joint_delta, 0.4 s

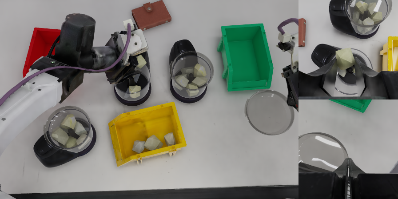R joints -5 75 66 -60 -12 -28, 266 -311 167, 39 16 -91, 41 -91 1, 3. L joints -24 96 63 -2 38 30, 372 43 146, 32 -82 -48, -95 -31 -10, 32. Camera -1 13 868, 36 0 -93, -1 -100 0

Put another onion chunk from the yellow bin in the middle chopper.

R500500500500500500497 L501517502490499500496
